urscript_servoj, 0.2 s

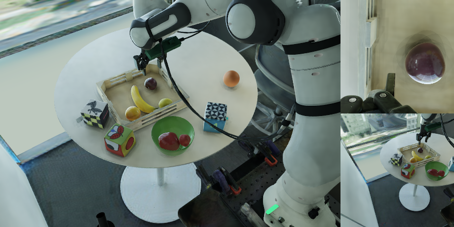R joints -4 38 10 -92 -11 130 12, 698 52 114, 1 -3 -100, -1 100 -3, 71. Camera -72 493 879, 53 -37 -76, -57 -82 0
servoj([-0.0689, 0.6682, 0.1808, -1.6077, -0.1876, 2.2733, 0.2065])
rq_move(49)

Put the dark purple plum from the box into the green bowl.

servoj([-0.0728, 0.7067, 0.1866, -1.5594, -0.1565, 2.2552, 0.1816])
rq_move(46)
